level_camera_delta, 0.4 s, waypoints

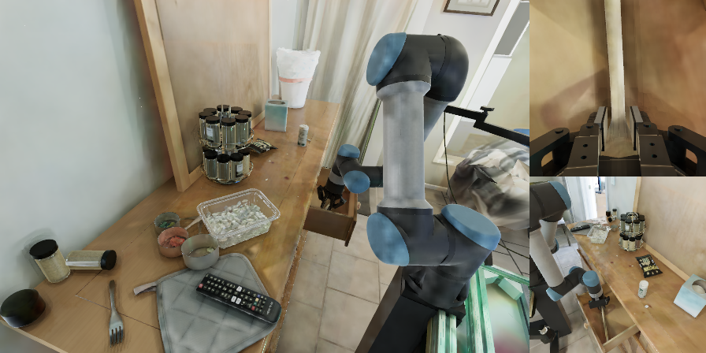R 309 697 874, -10 99 8, 77 12 -62, 20. Camera 806, 3 54 84, 100 -6 0

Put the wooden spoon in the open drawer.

R497513503500500500519
